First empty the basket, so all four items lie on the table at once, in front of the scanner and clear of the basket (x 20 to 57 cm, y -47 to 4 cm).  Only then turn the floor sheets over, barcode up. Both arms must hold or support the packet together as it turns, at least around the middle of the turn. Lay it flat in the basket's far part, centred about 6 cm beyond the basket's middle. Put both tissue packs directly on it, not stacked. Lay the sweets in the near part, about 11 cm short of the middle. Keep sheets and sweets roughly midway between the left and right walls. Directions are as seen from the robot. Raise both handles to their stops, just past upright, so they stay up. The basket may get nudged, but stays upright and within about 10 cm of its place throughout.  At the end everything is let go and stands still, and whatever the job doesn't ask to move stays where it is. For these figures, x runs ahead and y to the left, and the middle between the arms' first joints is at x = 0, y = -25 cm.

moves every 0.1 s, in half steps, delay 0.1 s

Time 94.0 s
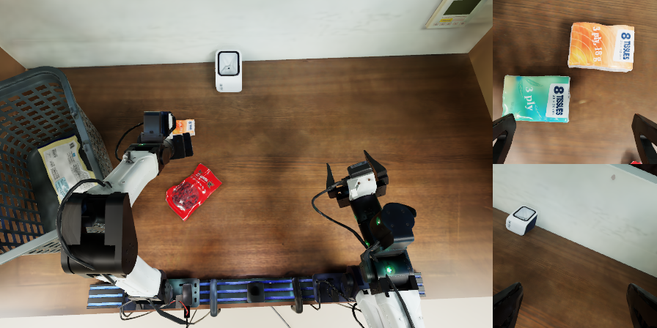C570 R556663313482515597592467522079 L441710343492587550599500516095

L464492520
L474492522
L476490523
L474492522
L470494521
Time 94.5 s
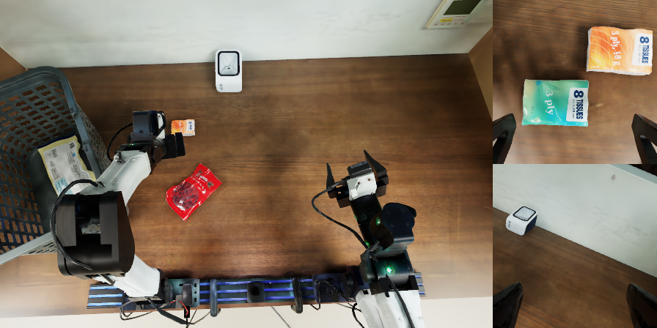C570 R556663313482515597592467522079 L436709344493586550599500515095

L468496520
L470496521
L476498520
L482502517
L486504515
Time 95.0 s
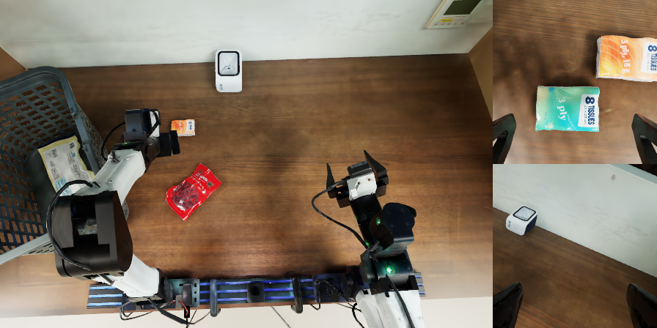C570 R556663313482515597592467522079 L433708345493586551599500515095

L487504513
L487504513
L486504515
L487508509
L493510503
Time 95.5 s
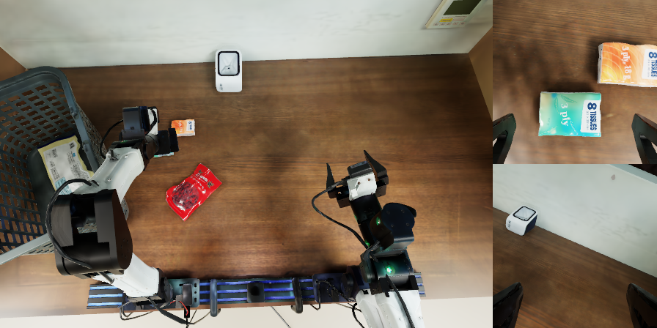C570 R556663313482515597592467522079 L432707346492585552599500515095

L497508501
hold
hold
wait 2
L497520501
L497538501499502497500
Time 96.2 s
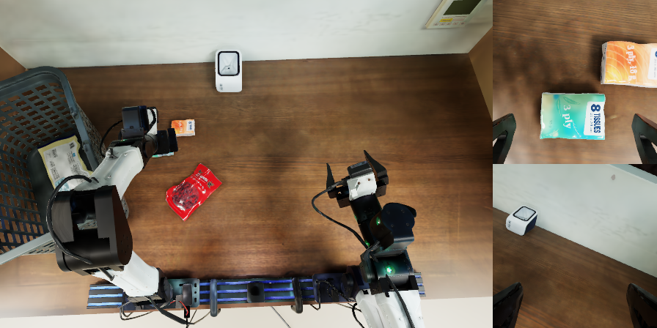C570 R556663313482515597592467522079 L431708347492586551599500515095

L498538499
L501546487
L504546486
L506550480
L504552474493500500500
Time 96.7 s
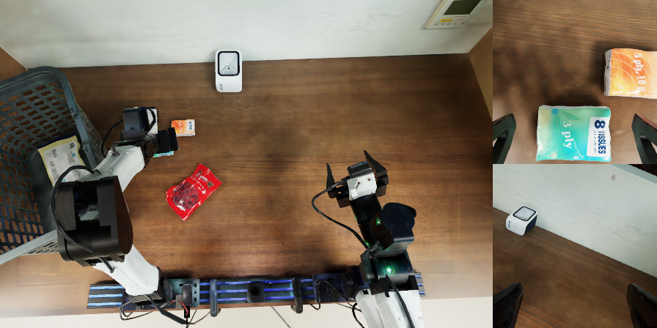C570 R556663313482515597592467522079 L430713350493584553599499514095

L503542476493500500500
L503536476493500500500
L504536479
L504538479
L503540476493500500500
